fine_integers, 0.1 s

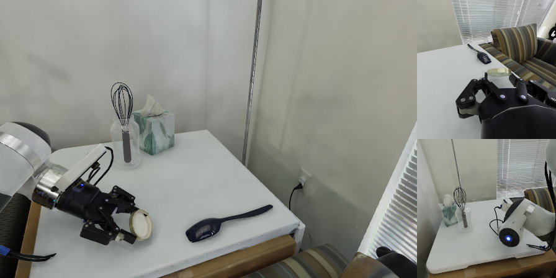R 604 -13 38, 39 -83 -40, -91 -42 0, 65. Camera 310 -354 477, 77 46 -44, 54 -84 6
60379,-1298,3771,18797,-12057,12276,6488

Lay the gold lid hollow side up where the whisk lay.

61249,-1480,2282,18587,-11890,12485,2483
